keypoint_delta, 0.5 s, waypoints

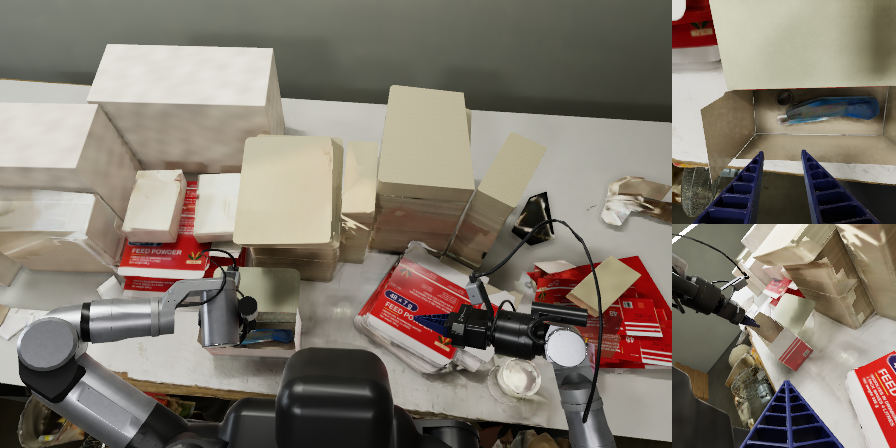R 174 963 264, -90 30 31, 43 65 63, 0. L -254 1084 278, -14 97 20, 99 14 -3, 37. Camera 1242, 0 89 45, 100 0 0

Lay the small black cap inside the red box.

R500500500 L489455492511499504493498504
